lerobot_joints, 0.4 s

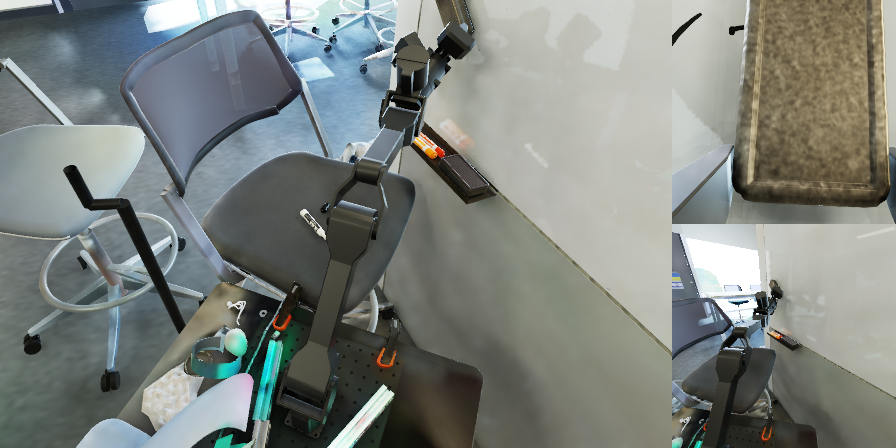R joints 2 134 128 29 14 -63, 673 -24 396, 90 -21 37, -43 -45 78, 47. Camera -231 -156 751, 63 28 -72, 41 -91 0
{"j1.pos": 1.6, "j2.pos": 134.0, "j3.pos": 127.7, "j4.pos": 28.8, "j5.pos": 13.9, "j6.pos": -62.9, "grip.pos": 55}

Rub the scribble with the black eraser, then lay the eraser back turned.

{"j1.pos": 1.0, "j2.pos": 135.9, "j3.pos": 130.7, "j4.pos": 27.9, "j5.pos": 13.8, "j6.pos": -62.2, "grip.pos": 48}
